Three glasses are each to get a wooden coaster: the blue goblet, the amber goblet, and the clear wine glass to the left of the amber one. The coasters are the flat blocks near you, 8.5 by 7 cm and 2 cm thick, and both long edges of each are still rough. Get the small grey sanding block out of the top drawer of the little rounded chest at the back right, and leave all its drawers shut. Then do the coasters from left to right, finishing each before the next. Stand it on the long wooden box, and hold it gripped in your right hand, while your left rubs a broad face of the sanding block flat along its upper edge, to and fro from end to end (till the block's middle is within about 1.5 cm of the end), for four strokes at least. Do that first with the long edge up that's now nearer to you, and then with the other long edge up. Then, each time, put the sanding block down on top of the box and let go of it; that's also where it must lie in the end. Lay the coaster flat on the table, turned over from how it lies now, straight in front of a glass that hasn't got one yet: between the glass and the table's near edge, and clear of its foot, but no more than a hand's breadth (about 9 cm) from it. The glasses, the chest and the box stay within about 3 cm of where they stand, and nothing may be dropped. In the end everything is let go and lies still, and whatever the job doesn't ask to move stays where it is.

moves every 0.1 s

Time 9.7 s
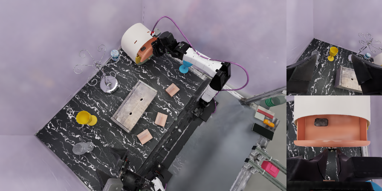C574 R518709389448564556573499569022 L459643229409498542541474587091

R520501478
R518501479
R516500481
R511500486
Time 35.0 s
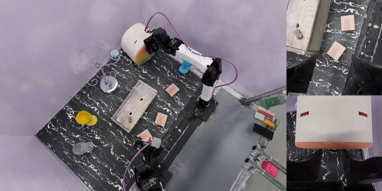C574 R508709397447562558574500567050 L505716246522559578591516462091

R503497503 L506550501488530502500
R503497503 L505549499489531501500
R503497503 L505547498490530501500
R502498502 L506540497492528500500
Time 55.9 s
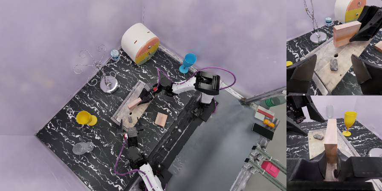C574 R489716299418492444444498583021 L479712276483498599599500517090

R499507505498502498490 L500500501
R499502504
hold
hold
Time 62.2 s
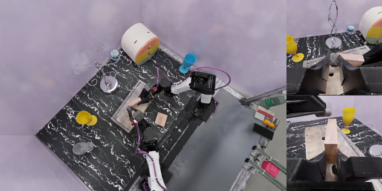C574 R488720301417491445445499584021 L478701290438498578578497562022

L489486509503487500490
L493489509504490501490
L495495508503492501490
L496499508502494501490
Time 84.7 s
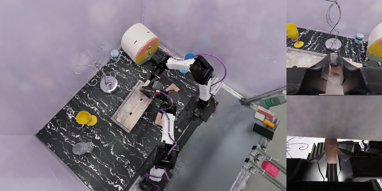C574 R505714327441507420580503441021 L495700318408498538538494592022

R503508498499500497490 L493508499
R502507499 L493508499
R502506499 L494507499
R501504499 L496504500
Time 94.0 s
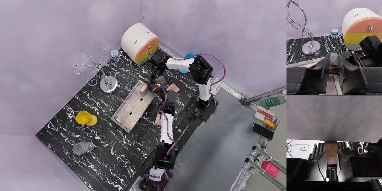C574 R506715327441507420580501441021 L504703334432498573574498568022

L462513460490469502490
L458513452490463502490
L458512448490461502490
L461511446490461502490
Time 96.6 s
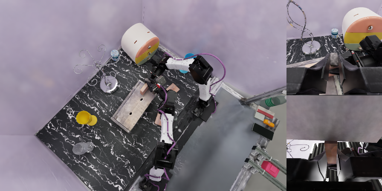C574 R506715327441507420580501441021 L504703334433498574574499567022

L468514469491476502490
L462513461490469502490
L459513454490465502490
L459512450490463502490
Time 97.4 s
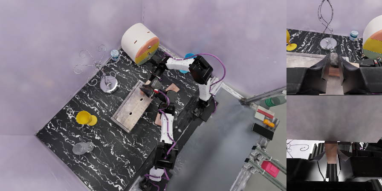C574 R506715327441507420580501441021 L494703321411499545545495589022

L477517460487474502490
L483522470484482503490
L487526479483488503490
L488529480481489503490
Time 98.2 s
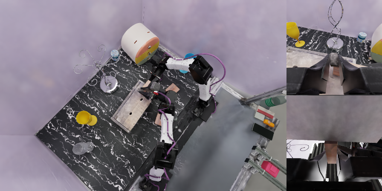C574 R506715327441507420580501441021 L493703317407499537537496593022

L493536487479494504490
L493536487479494504490
L493536487479494504490
L493536487479494504490
L493536487479494504490
L493536487479494504490
L493536487479494504490
L493536487479494504490
L493536487479494504490
L493536487479494504490
L493520488487494502490
L493505490495494501490
L504504502497501501490
L514504513499509500490
L514504514499510500490
L519504523499517501490
L526504534499525501490
L532505542498531501490
L537505545498534502490
L539506543497534501490
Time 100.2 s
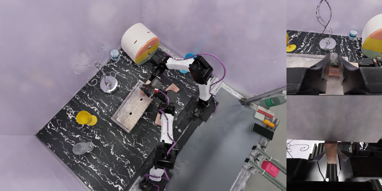C574 R506715327441507420580501441021 L496703325415498552553496585022

L541507541497534501490
L542507537497532501490
L545508537497533501490
L543508532497531500490
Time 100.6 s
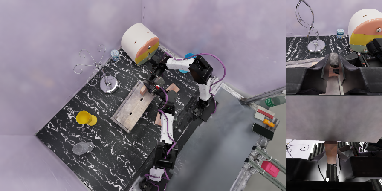C574 R506715327441507420580501441021 L502703332428498569569498572022

L541508527497528500490
L533521519493521500490
L526531513489516500490
L522539508487513501490
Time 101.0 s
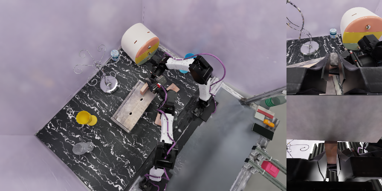C574 R506715327441507420580501441021 L505703335435498576576499565022

L521545507484512501490
L521549507483512501490
L521553506481512501490
L519553505481511501490
L517555504480510502490
L515557503479509502490
L513559501478508502490
L511562500477508503490
L511562500477507503490
L511562500477507503490
L511562500477507503490
L511562500477507503490
L511562500477507503490
L511562500477507503490
L511562500477507503490
L511562500477507503490
L511562500477507503490
L512540503486507501490
L512517506494507500490
L499516498493500501490
L485516491491493502490
L481516488491491502490
L474516479491483502490
L466515471490476502490
L461515463491470502490
L458514457490466502490
L458513452490464502490
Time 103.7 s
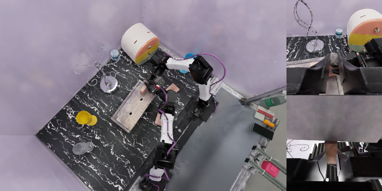C574 R506715327441507420580501441021 L502703332427498568568497573022

L460513450490463502490
L463512448490463502490
L465511447490463502490
L470511451491467501490
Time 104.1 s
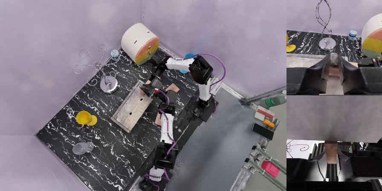C574 R506715327441507420580501441021 L495703322412499547547497588022

L475510456491471501490
L490509478494485500490
L503507497497498500490
L505507503497502500490
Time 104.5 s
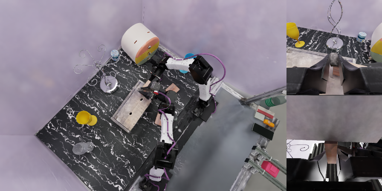C574 R506715327441507420580501441021 L493703318407499538538496593022

L514506515498511500490
L521505525499518500490
L528506536499526501490
L536506546498534501490
L542507552498540501490
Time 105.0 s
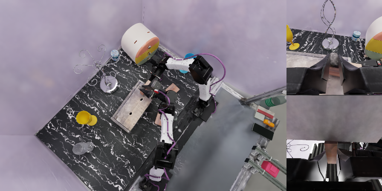C574 R506715327441507420580501441021 L494703321411499545545496589022

L544508548497539501490
L546508543497537501490
L547509540497536501490
L544510533497532500490
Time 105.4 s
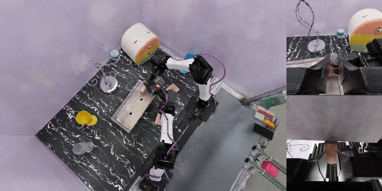C574 R506715327441507420580501441021 L502703332428498569569498572022

L542510528497528500490
L520512513495515501490
L501514501493503502490
L494514496492498502490
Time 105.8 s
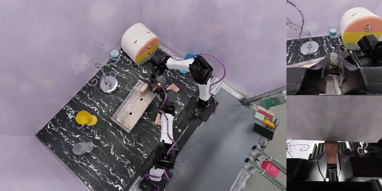C574 R506715327441507420580501441021 L505703335435498576576498565022

L482515487491490502490
L472516478490482503490
L474516478490483503490
L466515468490475502490
L460514460490469502490
L458513452490464502490
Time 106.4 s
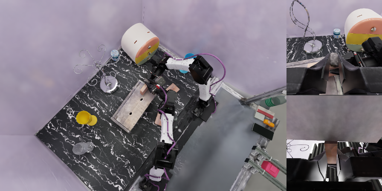C574 R506715327441507420580501441021 L502703332428498569569497572022

L456513447490461502490
L459512444490460502490
L462511443490460502490
L468511447490464501490
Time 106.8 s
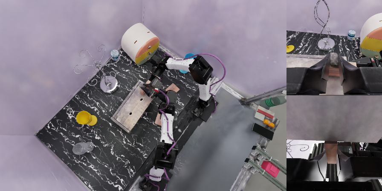C574 R506715327441507420580501441021 L496703324414498552552496586022

L473510453491468501490
L479517463488477502490
L483523470484482503490
L487526478483488503490
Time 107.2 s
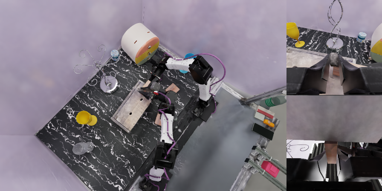C574 R506715327441507420581501441021 L493703318407499537537496593022

L488530480481489503490
L488532480479489503490
L488534480479489504490
L490535482478491504490
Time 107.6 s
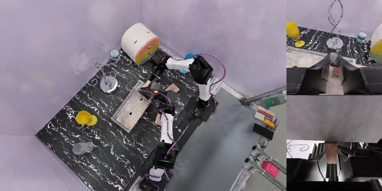C574 R506715327441507420581501441021 L493703318407499537537495593022

L492536485478492504490
L493537487478494504490
L493537487478494504490
L493537487478494504490
L493537487478494504490
L493537487478494504490
L493537487478494504490
L493537487478494504490
L493537487478494504490
L493537487478494504490
L493537487478494504490
L495532489481495503490
L496527490483496503490
L498513494488498502490
L501499498493500501490
L501499498493500501490
L499487493495503501490
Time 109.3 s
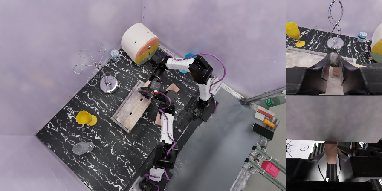C574 R506715327441507420581501441021 L493703318407499537537497593022

L497476488497506501490
L491475478497513501490
L486475468499518501490
L480475462502523500490
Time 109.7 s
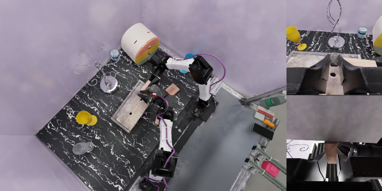C574 R506715327441507420581502441021 L490702311412501548548505588022

L479475463505526499490
R500495500 L482476467506529499490
R500490500 L486478471506530499490
R500485500 L489482473506532499490
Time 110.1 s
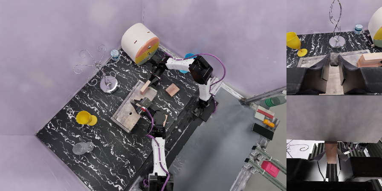C574 R506715327441507420581501441021 L482700298425503566566504575022

R500480500 L491485473506532499490
R500481500513498518490 L493495472505533500490
R500482500526497537490 L496502473504533500490
R501482501526496538490 L503501484504527500490
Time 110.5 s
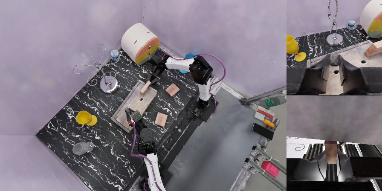C574 R505715326442510420581516443021 L474704286443505582582502557022

R501484503531496547490 L505503486505527501490
R500484506535495553490 L506503485506528501490
R501486506530495549490 L505501484507525502490
R501486507534494556490 L499498481508523503490
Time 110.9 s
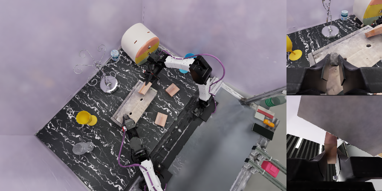C574 R505714325441513420571556457021 L472713280458510590591500542022

R501486506538492561490 L503494484510526504490
R501486506544491569490 L505497487511523505490
R501485506548491573490 L505501491510518505490
R501486503535493556490 L511503501509514505490
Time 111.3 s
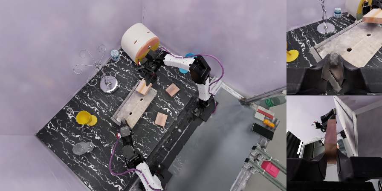C574 R505715326441514420527596497021 L469720274475507596597497526022

R501486501522495538490 L511502505508510506490
R499481497513496522490 L508499504507507505490
R498477494509497514490 L505502503505504503490
R497474492507498510490 L504501502503503502490
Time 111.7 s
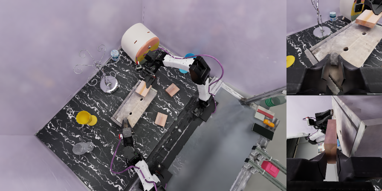C574 R504718324443517420513598512021 L471721275480500598598500520022

R496470491506498508490 L503501501
R495467491506499507490 L503501500
R495466490506500506490 L503501500
R493466490506501505490 L503501500
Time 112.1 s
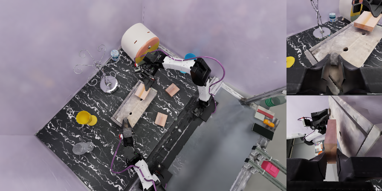C574 R503717320445524420515597519021 L471721276481499598598500519022

R493466490505501505490 L503501500
R493467489505501504490 L503501500500501499540
R493470489504502503490 L503501500500501499540
R492471489504503503490 L502501500500501500540
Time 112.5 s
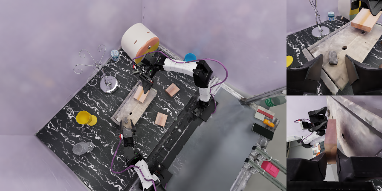C574 R500716315446531422520595524021 L472722275482501598598499518059

R491468489504503504490 L499497501501500501534
R491468488504504505490 L497487501501499501529
R491468488503504505490 L497478501501499501520
R490469488503505505490 L498463502500502502500
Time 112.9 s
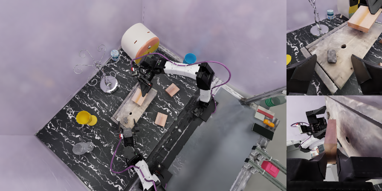C574 R498715310445537425524593529021 L473723275483502599598498517090

R490469488503506506490 L497449503499504503500
R489469488503507506490 L497450507496511505500
R489468487502507507490 L497464506491516505500
R488467488502507508490 L500483506486521505500
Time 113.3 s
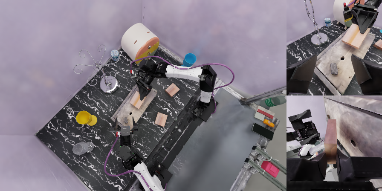C574 R495714304443543430529590532021 L472707278492503600600502507090

R487467488501507509490 L503494506483524504500
R487467489500508509490 L506497507483526504500
R487466489500508510490 L507496506483527504500
R488465490499508510490 L508494504484528505500
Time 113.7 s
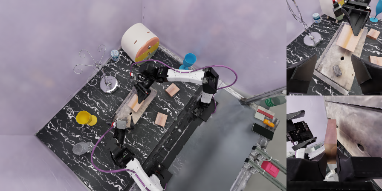C574 R492713299439546435533589532021 L471703281515517597599505484090

R488463490499508511490 L509494502485528505500
R490464494498507511490 L509495500485528505500
R491465496498505512490 L511497498484528504500
R494466500498503512490 L512496497484528503500
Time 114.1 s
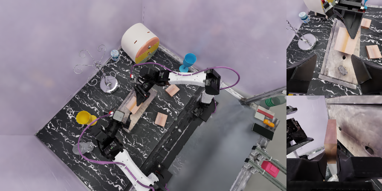C574 R490712296435546440535589530021 L469699286536532588591507460090

R495467502499502511490 L515497495484528502500
R498467503499500511490 L521500493485526501500
R499466502499499511490 L526502492487522499500
R499466502499499512490 L529502491489519498500
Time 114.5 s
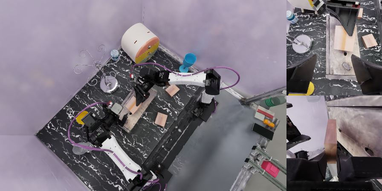C574 R489712296434546441536589529021 L469699288551544574581504441090

R499466502499499512490 L525500490492513498500
R500468502499499511490 L519499492495509499500
R500476501499498508490 L516500494496506499500
R500487501498498505490 L513500499498505500500
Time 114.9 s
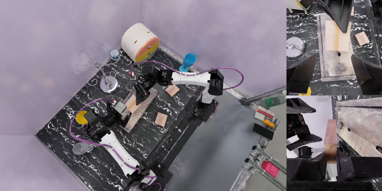C574 R489704295430540441527592530021 L474700288558546567576500435090

R499497500 L511500502499504501500
R499501501 L508499500499503501500
R499503502 L505498499
R499505501 L503498498
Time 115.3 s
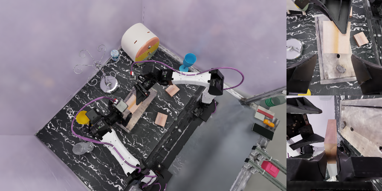C574 R489703295430537439525593529021 L475700288559546566575499433090

R499505501 L502498498
R499505501 L503498498
R499505501 L502498498
R499505501 L502498499
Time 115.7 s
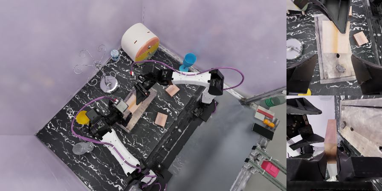C574 R489703295430537439525593529021 L476700288560547565574499433090

R499505501 L502499499
R499505501
R499504500
R499503500
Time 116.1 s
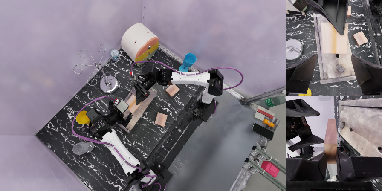C574 R489704296430538439525592528021 L476700288560547565574500432090

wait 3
L502502502
L503503503
L508506508
L510507511
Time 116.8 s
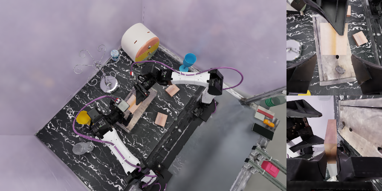C574 R489704296430538439526592528021 L477702289561547564573498431090

L509504511
L507499510503499502500
L505494508504499502500
L505493507504498502500
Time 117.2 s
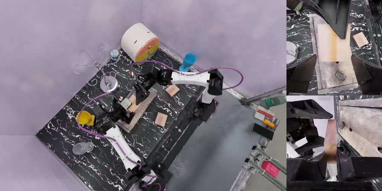C574 R489704296430538439526592528021 L480706292562548562572496431090

L506491506504499502500
L506489505504499503500
L505488505504499503500
L505490505503498502500
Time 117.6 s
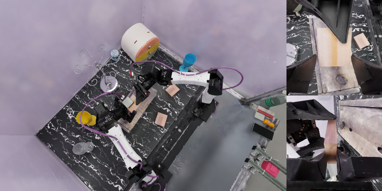C574 R489704296430538439526592528021 L482707294562548562572497430090

L503489503503498502500
L502488501503498502500
L500486500504498502500
L500486499504498502500
